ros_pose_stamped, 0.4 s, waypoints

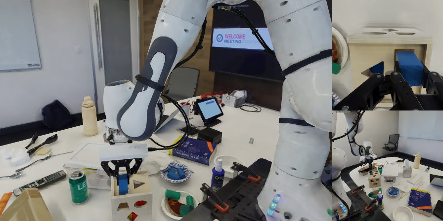R 420 272 176, -2 0 -100, 50 87 -1, 30. Camera -98 571 648, 68 -65 -34, -68 -73 3
pose: {position: {x: 0.4202, y: 0.2721, z: 0.1756}, orientation: {x: -0.260, y: -0.966, z: 0.002, w: 0.008}}
gripper: {position: 0.0298}

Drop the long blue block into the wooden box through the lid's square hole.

pose: {position: {x: 0.4224, y: 0.2736, z: 0.1641}, orientation: {x: -0.263, y: -0.965, z: 0.003, w: 0.013}}
gripper: {position: 0.0004}
